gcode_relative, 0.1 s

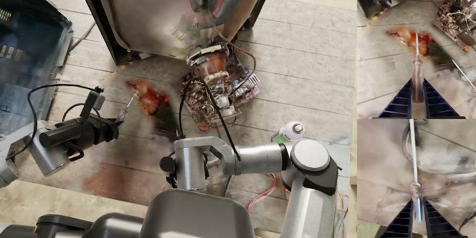R 208 -8 15, 1 2 -100, 35 -94 -1, 21. L 339 234 102, 54 -37 -75, -25 -93 28, 20. Camera 132 9 1023, 26 5 -96, 18 -98 0

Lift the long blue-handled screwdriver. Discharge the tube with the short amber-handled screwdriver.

T1 G91 G1 X0.6 Y0.1 Z-0.4 A0.0 B0.0 C0.0 S0.0
T2 G91 G1 X-7.2 Y8.9 Z-12.9 A3.1 B-3.1 C-2.8 S0.0
